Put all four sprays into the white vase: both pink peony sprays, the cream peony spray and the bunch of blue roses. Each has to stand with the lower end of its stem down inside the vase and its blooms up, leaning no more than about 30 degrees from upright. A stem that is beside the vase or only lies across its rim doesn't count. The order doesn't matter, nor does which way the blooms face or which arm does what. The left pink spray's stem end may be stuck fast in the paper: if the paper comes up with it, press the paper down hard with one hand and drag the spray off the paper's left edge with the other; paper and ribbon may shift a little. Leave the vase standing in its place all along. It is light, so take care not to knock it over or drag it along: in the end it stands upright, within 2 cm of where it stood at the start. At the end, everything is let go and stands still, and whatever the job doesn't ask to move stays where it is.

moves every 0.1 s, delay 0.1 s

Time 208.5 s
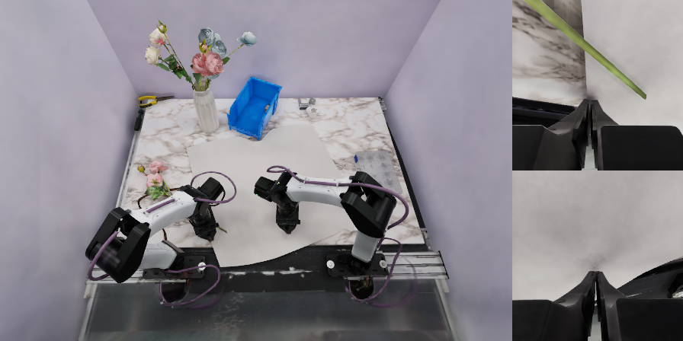C561 R529737323516599496598484487000 L462740317501600497593500536000

R493514517494499502500 L506494515502493504500
R499517496494496500500 L501496510503494502500
R497517491496496501500 L501496508503495501500
R500522493498496499500 L501497508503496501500
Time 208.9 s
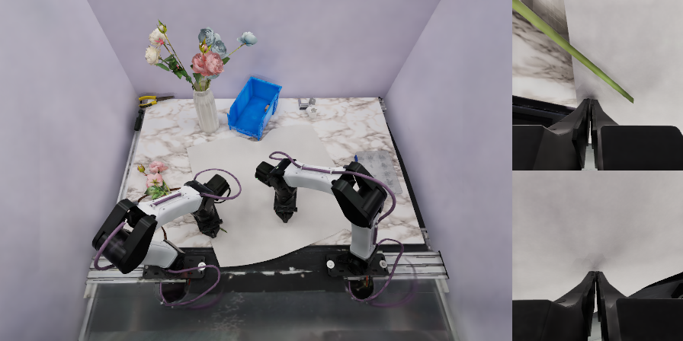C561 R528739330515599493598484485000 L464740319498600497592503539000

R502526495499497498500 L501498507502497501500
R506530496500497496500 L501500507502497501500
R508532498501497495500 L500502506502497501500
R512536498501497493500 L498503506502497502500
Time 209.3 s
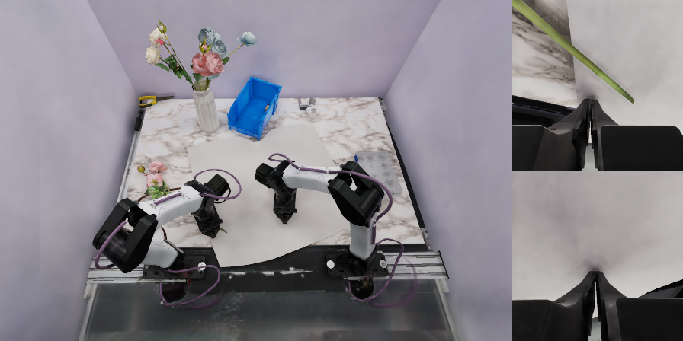C561 R528742330515599492598484485000 L463740319498600497592503539000

R514540499502497492500 L496505506503497503500
R516543499502497491500 L494506504502497504500
R518546499502497490500 L492508502502497505500
R518545499502497490500 L490509501502497506500
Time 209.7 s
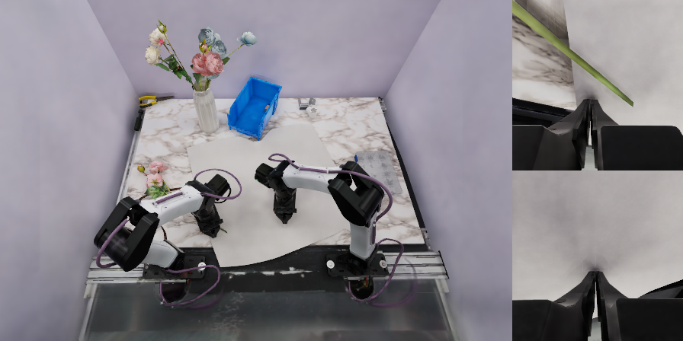C561 R528742330515599492598484485000 L464741320497600497592503539000

R517545499502497490500 L488511501502497506500
R516543500503497491500 L488510501502497506500
R516542500503497491500 L488510501502497506500
R517542500503497491500 L488510501502497507500
R516542500503497491500 L489510501502497506500
R516543500503497491500 L488510501502497506500
R516542500503497491500 L488510501502497506500
R516542500503497491500 L488510501502497506500
R516542500503497491500 L489510500502498506500
R516543500503497491500 L486512498501499508500
R516543500503497491500 L483514496500500509500
R516543500503497491500 L480516496500499510500
R516542501503497491500 L478518496501499511500
R516542501503497491500 L478519496501499511500
R516542501503497491500 L477519496501499511500
R516543500503497491500 L476520496501499512500
R516543500503497491500 L475520496501499512500
R516543500503497491500 L476519497502500512500
R516542500503497491500 L477519497502500512500
R516542500503497491500 L477518498502500512500
R516542500503497491500 L477518498502500512500
R516543500503497491500 L477518499502499512500
R516543500503497491500 L477518498502499512500
R516543500503497491500 L477519498502499512500
R516542501503497491500 L476519498502499512500
R516542501503497491500 L476519498502499512500
R516542501503497491500 L477518498502499512500
R516543500503497491500 L477518498502500512500
R516543500503497491500 L477518498502500512500
R516542500503497491500 L476520498502499512500
R516542500503497491500 L474521498502499513500
R516542500503497491500 L473522497502500514500
R516543500503497491500 L472523497502500514500
R516543500503497491500 L471523497502500514500
R516543500503497491500 L470524497502500515500
R516542500503497491500 L471524496502500515500
R516542501503497491500 L471524496502500515500
R516542501503497491500 L471524496502500515500
R516543500503497491500 L470524497502500515500
R516543500503497491500 L470524497502500515500
R516542500503497491500 L470524497502500515500
R516542500503497491500 L471524496502500515500
R516542500503497491500 L471524496502500515500
R516543500503497491500 L471524496502500515500
R516543500503497491500 L470524497502500515500
R516543500503497491500 L470524497502500515500
R516542501503497491500 L470524497502500515500
R515542501503497491500 L500500500500500500500
R516542500503497491500
R517543500503497491500 L498501499
R517542500503497491500 L496502497
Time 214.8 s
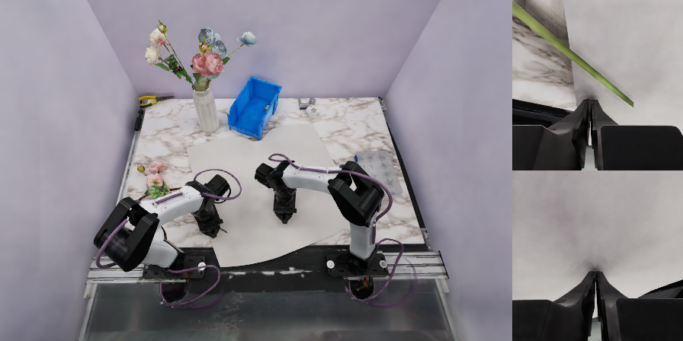C561 R528742330515599492598484486000 L464741320498600498592503539000

R516543500503497491500 L496502497
R515542501503497491500 L496501498
R516543500503497491500 L495500498
R516542500503497491500 L495499498
R517542500503497491500 L496498498
R516542501503497491500 L496497498
R516543500503497491500 L496497499
R516543500503497491500 L496497499
R511531501502498494500 L496497499
R504519502502499497500 L497497499
R502511501501500498500 L496483499
R500502500500500499500 L496469500
R500495501 L488456511498498506540
R499488501 L481447525499497509540
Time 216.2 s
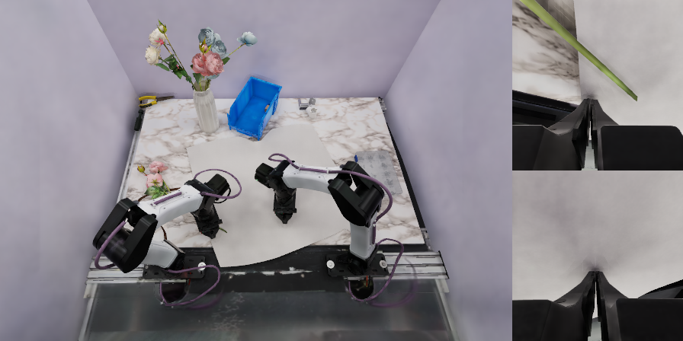C561 R528741330515599492598484486000 L463736319496600496592505538007

R489488509501500501500 L466456539498494516537
R479489517501499502500 L451469543495494523506
R469493525501499503500 L443479545492494527500
R466499526500498502500 L441480547492494529500
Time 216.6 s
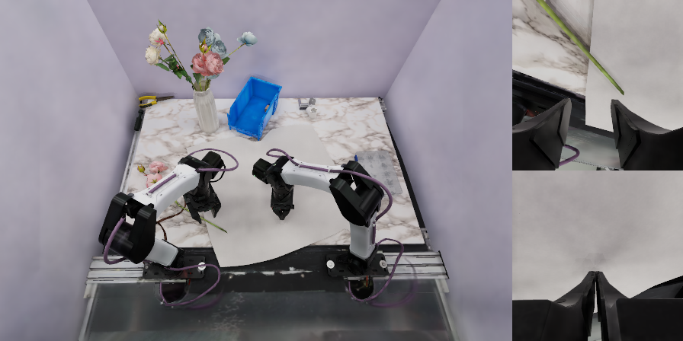C561 R521737335511599496598489485000 L455726334483598492587519546043

R468504523498498501500 L441477550494495528500
R469503522497498502500 L441475551494495529500
R471501520497498502500 L439477548494494529500
R472501518497498502500 L439478546493494530500
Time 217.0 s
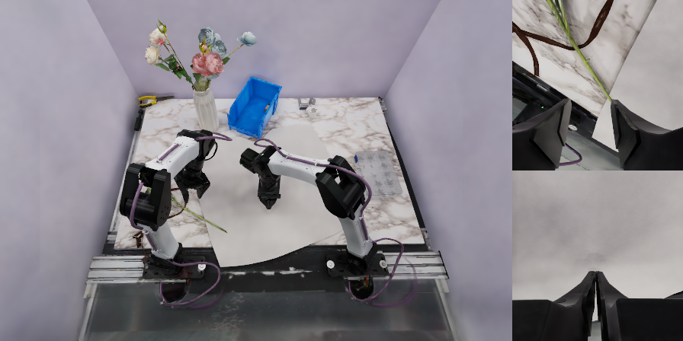C561 R510737345508600498599492486000 L441723353462591485576540551043

R484502508497498501500 L440487537493494530500
R494504500496498500500 L443493531493493531500
R501505494496499499500 L448503521493493530500
R501504495496499499500 L452509516494492530500
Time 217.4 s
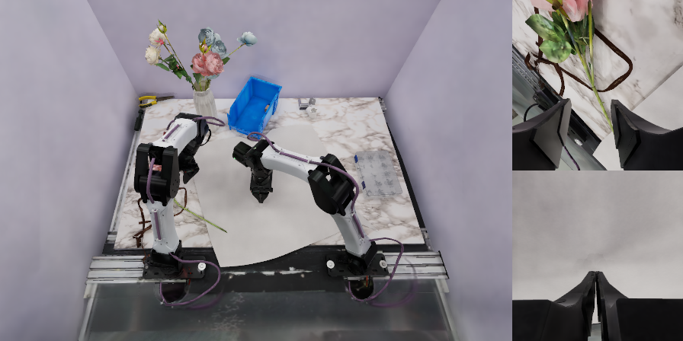C561 R506736348507600498599493487000 L427726365442578476561561551043

R500505496497499500500 L458509512496493526500
R500505496497499500500 L464505510498494523500
R499505497 L473496508501496517500
R499504498 L481489505502497513500
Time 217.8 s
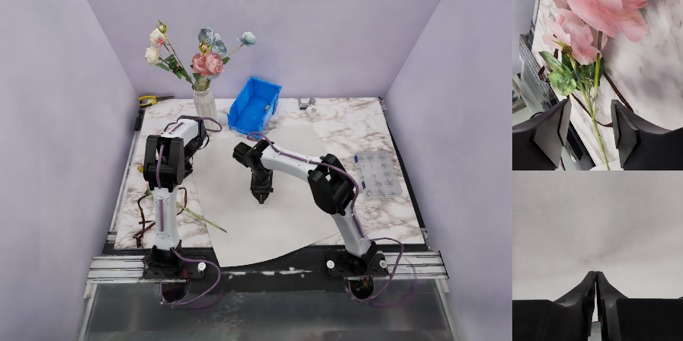C561 R506737347507600496599493488000 L419733368431564468546574549043

R500503499 L486485503503498509500
L489485503502499507500
L490487502502499506500
L490487502501499506500
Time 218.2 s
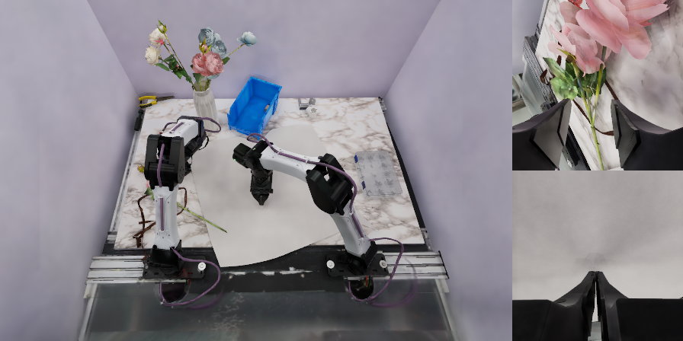C561 R506738347507600494599492488000 L418732368428562468543575551043

L491489502501499505500
L493492501501499503500
L496496499
hold
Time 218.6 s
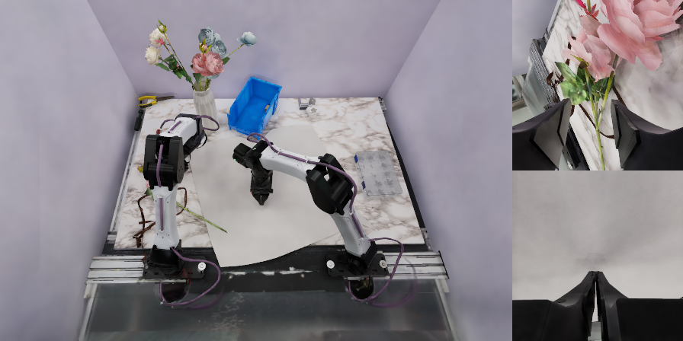C561 R506738347507600494599492488000 L415730369426559468539576552043

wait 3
R499506501 L499507496500502499500
R499513501 L496514492500504499500
R499517501 L491518491500504499500
R500520500 L487517494502503499500
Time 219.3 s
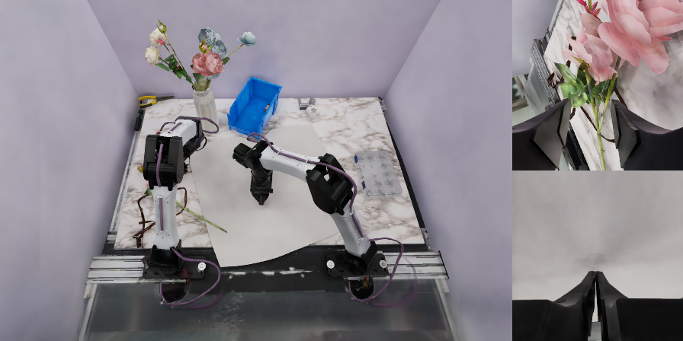C561 R506738347506600495599493488000 L414733365425558467539578549043

R504529499500500497500 L484513500504503499500
R508537499499500495500 L482511501504502499500
R510542500499500493500 L488507502504503499500
R513544500500500492500 L493503504504503499500
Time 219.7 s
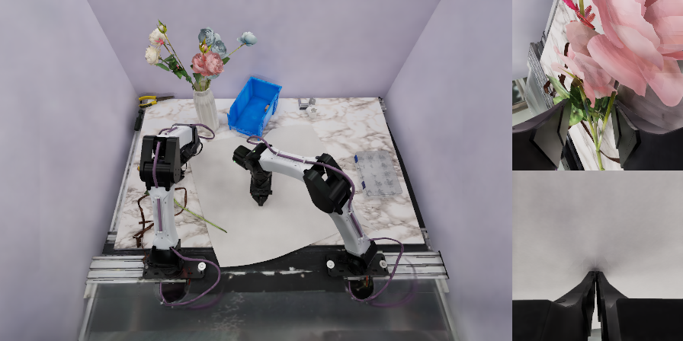C561 R506742347506600495599493488000 L410738363426558467539578549043

R517552499500500490500 L498500504503503499500
R519560499500500488500 L498499505503502500500
R519559499500500488500 L499499504503502500460
R519559499500500488500 L499499504503502500460
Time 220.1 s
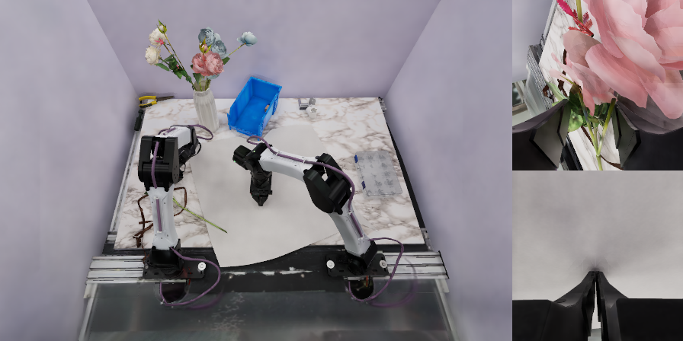C561 R506742347506600495599493488000 L410739364427560469541576551032

R519558499500500488500 L497496502501502501469
R519558499500500488500 L496494502501502502474
R519558499500500488500 L497495502500502502474
R519558499500500488500 L497495501500502502474
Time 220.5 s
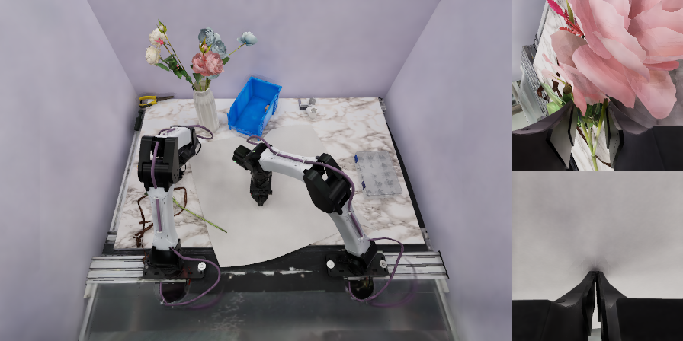C561 R506742347506600495599493488000 L410739364427561469541575551027

R519558499500500488500 L497495501
R519558499500500488500 L497495501
R519558499500500488500 L497495501
R519558499500500488500 L497495501
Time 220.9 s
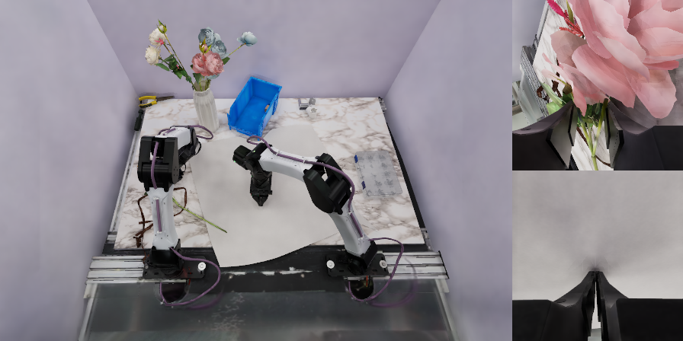C561 R506742347506600495599493488000 L410739364427561470541575551026

R519558499500500488500 L497490501501502503490
R520558499500500488500 L498484501502502505490
R519558499500500488500 L499479501503501507490
R519558499500500488500 L499474501503501508490
R519558499500500488500 L499469500504501510490
R519559499500500488500 L499465499504501511490
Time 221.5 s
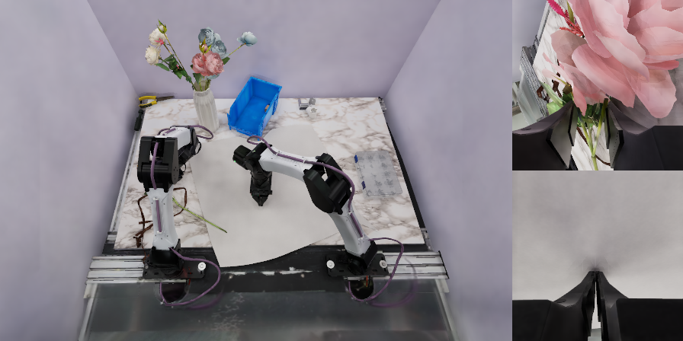C561 R506742347506600495599493488000 L410738364426561471541575553026

R519559499500500488500 L499468499503501510490
R519559499500500488500 L498471498502501509490
R519559499500500488500 L498474498501501508490
R519559498500500488500 L497475498500501507490
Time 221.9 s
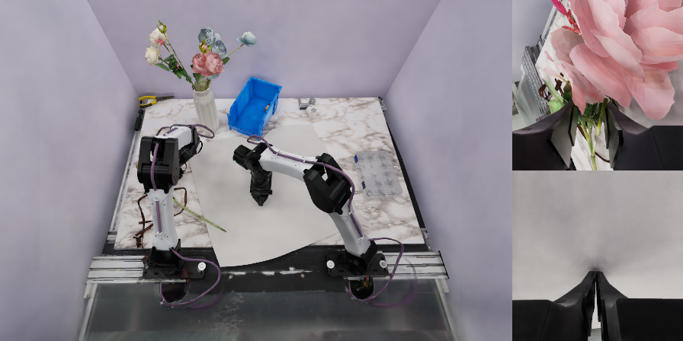C561 R506741347506600495599493488000 L410736365424559472538575555026

R519559498500500488500 L497476498500501507490
R519559499500500488500 L497476498500501506490
R519559498500500488500 L497477498500501506490
R519559498500500488500 L497480498499501505490
